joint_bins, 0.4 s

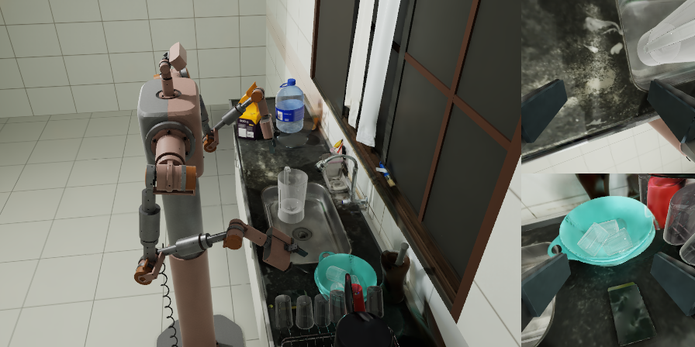R joints 82 -91 -76 -122 5 60 2, 428 -412 255, 80 -13 -59, -23 -97 -9, 78. L joints -103 -83 93 -119 -23 117 -3, 453 403 247, 21 -23 -95, -24 -95 18, 78. Camera 111 -1550 1445, 12 82 -56, 99 -14 0

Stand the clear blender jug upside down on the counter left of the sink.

164 123 122 136 99 175 150 255 142 128 111 124 110 104 156 255
